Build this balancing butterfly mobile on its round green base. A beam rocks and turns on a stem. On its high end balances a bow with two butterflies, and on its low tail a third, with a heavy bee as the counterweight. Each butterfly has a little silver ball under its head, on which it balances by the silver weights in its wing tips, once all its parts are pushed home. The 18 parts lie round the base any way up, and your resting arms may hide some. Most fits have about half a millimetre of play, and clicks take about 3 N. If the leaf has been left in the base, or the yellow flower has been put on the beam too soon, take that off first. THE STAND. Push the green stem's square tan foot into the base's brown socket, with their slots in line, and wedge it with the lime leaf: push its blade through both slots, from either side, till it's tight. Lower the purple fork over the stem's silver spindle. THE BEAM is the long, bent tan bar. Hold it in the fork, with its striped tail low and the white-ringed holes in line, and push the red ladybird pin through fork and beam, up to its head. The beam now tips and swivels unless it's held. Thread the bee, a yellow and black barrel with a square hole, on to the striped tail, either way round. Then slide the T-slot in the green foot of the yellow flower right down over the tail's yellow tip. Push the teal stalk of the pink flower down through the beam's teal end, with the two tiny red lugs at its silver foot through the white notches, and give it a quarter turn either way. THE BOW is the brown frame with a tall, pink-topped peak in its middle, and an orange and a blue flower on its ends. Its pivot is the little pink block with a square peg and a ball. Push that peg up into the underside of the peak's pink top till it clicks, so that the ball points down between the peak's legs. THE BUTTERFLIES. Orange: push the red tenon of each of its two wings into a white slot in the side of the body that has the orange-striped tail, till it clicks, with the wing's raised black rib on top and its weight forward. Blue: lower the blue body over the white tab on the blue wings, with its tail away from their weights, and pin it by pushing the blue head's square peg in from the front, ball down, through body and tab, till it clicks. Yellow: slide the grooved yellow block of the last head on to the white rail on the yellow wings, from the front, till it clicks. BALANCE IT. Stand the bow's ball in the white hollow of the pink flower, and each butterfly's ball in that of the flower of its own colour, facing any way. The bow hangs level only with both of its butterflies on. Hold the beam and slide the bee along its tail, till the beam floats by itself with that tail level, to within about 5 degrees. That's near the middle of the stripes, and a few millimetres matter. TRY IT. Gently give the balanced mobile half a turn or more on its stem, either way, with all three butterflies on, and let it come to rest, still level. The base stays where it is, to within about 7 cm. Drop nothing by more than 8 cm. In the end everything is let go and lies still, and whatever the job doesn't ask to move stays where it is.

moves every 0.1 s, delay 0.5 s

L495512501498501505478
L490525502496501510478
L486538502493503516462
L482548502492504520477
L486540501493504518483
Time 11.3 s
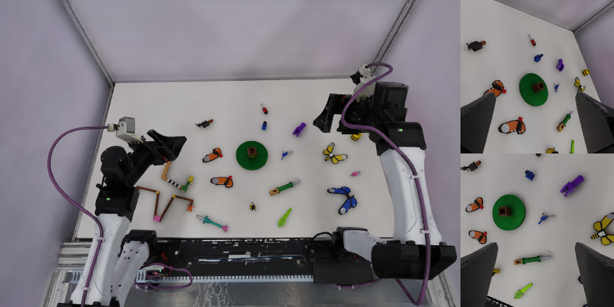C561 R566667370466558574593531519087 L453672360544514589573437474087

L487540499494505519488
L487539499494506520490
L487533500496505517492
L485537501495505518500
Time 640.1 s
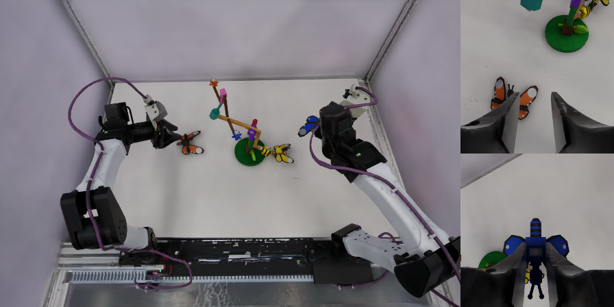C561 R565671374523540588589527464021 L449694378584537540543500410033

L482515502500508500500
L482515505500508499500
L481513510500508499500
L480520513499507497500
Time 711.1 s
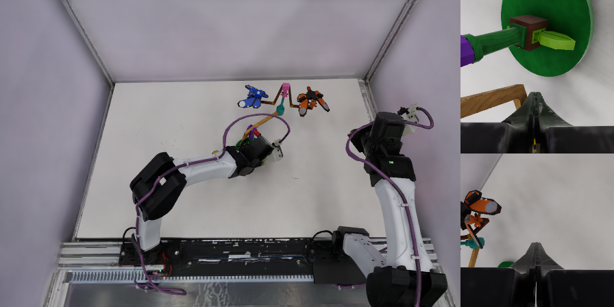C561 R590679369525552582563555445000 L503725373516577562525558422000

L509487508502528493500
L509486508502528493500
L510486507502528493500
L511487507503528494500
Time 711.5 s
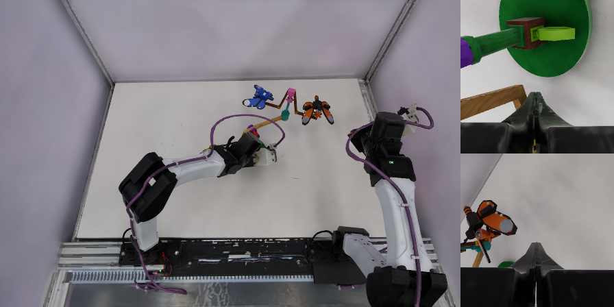C561 R590679369525552582563555445000 L501725376529578555506556418000

L511487506503528494500
L511487505503527494500
L511487505503527494500
L512488505503526495500
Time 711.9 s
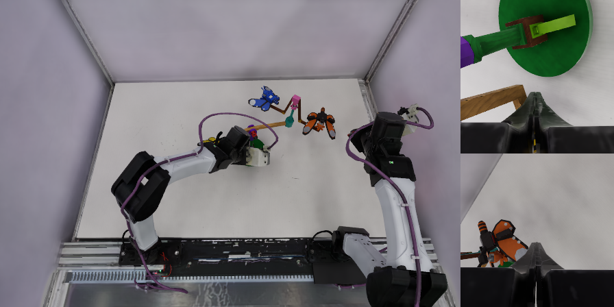C561 R590679369525552582563555445000 L499725378539578548492555417000

L512488505503525496500
L514488505503523496500
L515489507503522496500
L514492508503521497500
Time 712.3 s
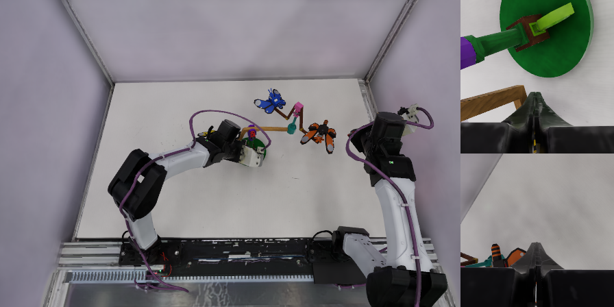C561 R590679369525552582563555445000 L499725381549578540475556421000

L513495508503520497500
L513496507504520497500
L514495507504519497500
L514495506504518497500
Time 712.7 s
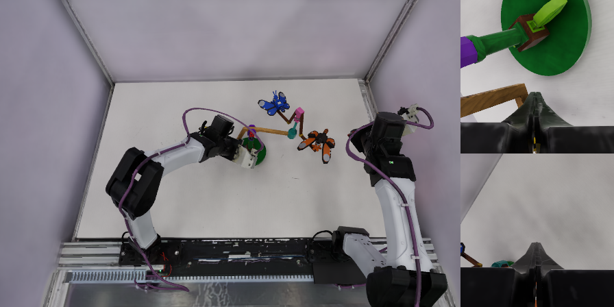C561 R590679369525552582563555445000 L499723383555577531460558429000

L514495505503516496500
L513495503502514496500
L512495502501512495500
L511495501500509495500
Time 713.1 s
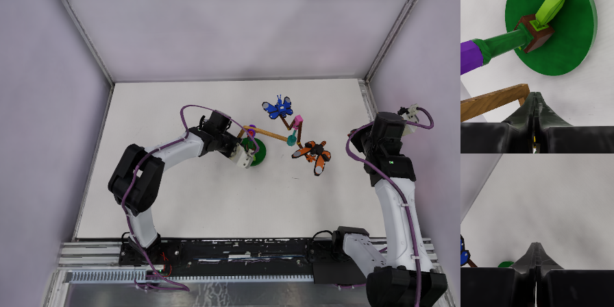C561 R590679369525552582563555445000 L499723385557577527450559436000

L511495500499507495500
L511495500499506495500
L511495500498505495500
L510495500498505494500
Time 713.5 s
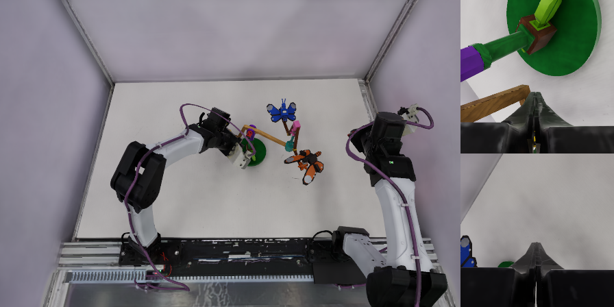C561 R590679369525552582563555445000 L500723387559577524443560444000

L509495500499504495500
L507496499499503496500
L505497499500502497500
L504497500
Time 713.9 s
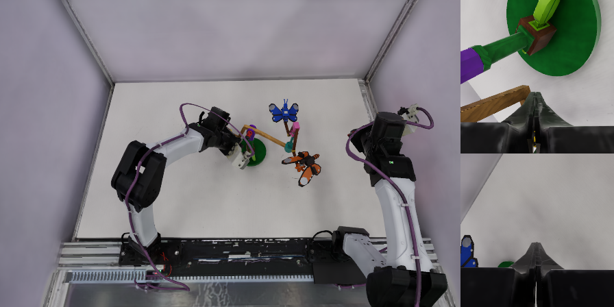C561 R590679369525552582563555445000 L501723387559577522442560446000

hold
hold
hold
hold
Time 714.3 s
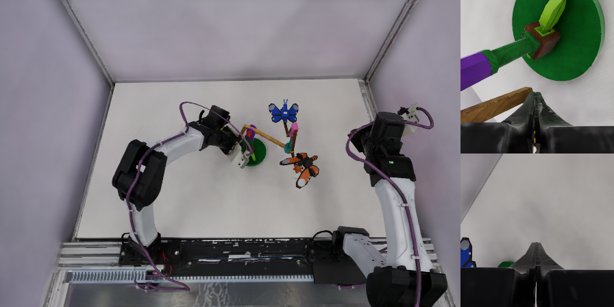C561 R590679369525552582563555445000 L503722387563575519442562447000

hold
hold
hold
hold
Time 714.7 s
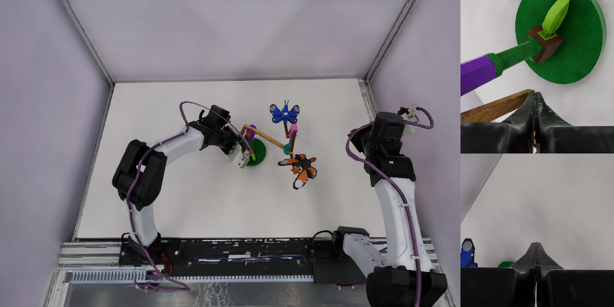C561 R590679369525552582563555445000 L503722387564575519443562447000

hold
L498502500
L498502500
L498502499
L494501494
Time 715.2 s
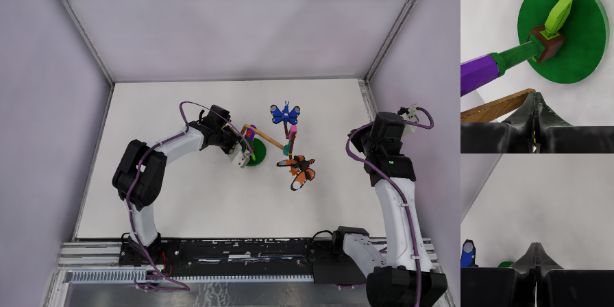C561 R590679369525552582563555445000 L503721387564574519443563448000

L491500488
L485499482
L481496476
L481492470503501502500
L482492466505502503500
L491502461508504506500
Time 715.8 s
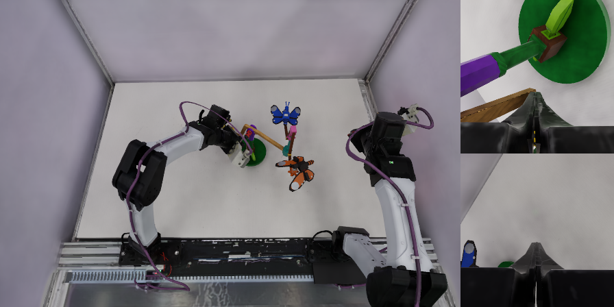C561 R590679369525552582563555445000 L503722387564574519443563448000

L500511458511505509500
L507513464511505509500
L516512469513505509500
L521508478515503508500
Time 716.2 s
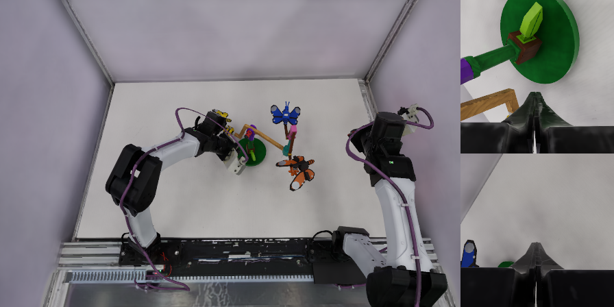C561 R590679369525552582563555445000 L497723378563576519441562447000

L517502487513501506500
L520503489512500505500
L519506492510498505500
L521510493509498506500
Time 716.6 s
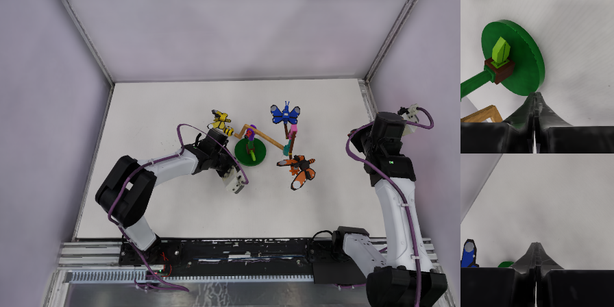C561 R590679369525552582563555445000 L500728366558579518433559456000

L525513491508498506500
L524508497507498505500
L523500505508497502500
L517495508507496500500
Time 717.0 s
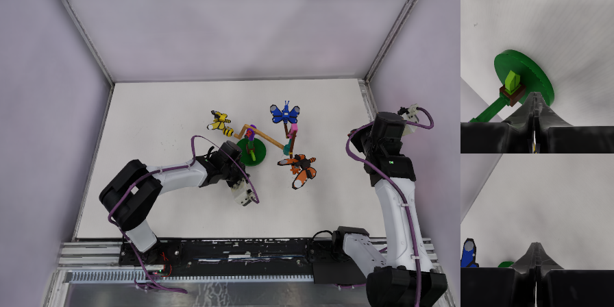C561 R590679369525552582563555445000 L509729361555579526428561468000

L510496511505496500500
L506498512503497500500
L505499514502497500500
L503499511
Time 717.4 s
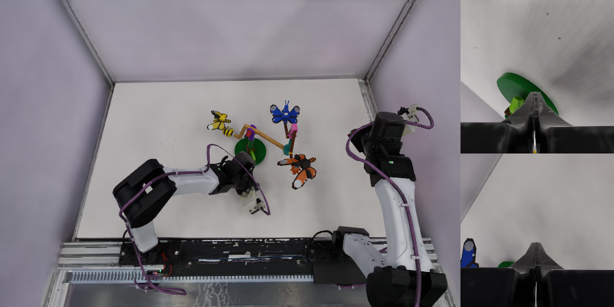C561 R590679369525552582563555445000 L515733358551581529424558472000

L501500511
L500500512
L500500514
L501499514
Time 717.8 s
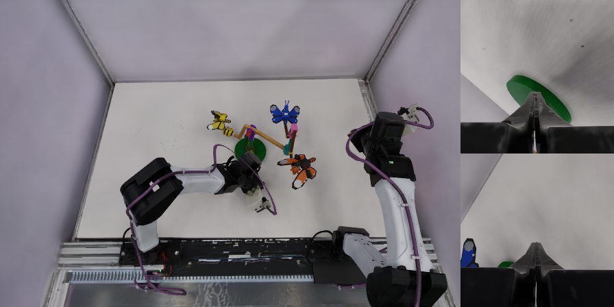C561 R590679369525552582563555445000 L518733361551580531424559473000

L501499512
L502498508
L502498505
L502497504
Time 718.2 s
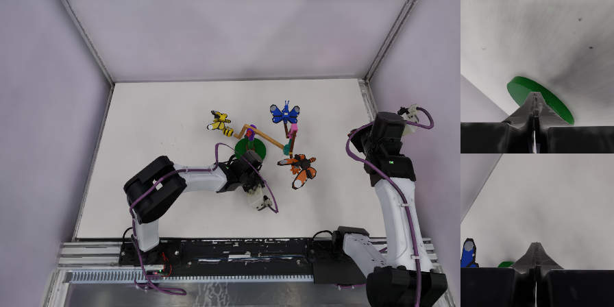C561 R590679369525552582563555445000 L518734363551580532424559472000

L502497504
L501497504
L501498503
hold
